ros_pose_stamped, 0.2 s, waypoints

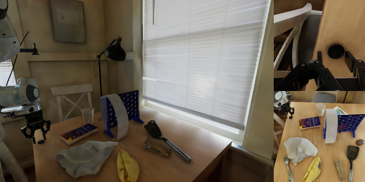R 282 359 23, 0 -13 -99, 100 10 -1, 45. Camera 181 -517 461, 69 69 -23, 70 -71 -1
pose: {position: {x: 0.2815, y: 0.3590, z: 0.0231}, orientation: {x: 0.670, y: 0.739, z: -0.049, w: 0.044}}
gripper: {position: 0.0454}

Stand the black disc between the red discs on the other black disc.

pose: {position: {x: 0.2860, y: 0.3675, z: 0.0152}, orientation: {x: 0.670, y: 0.740, z: -0.038, w: 0.039}}
gripper: {position: 0.0448}
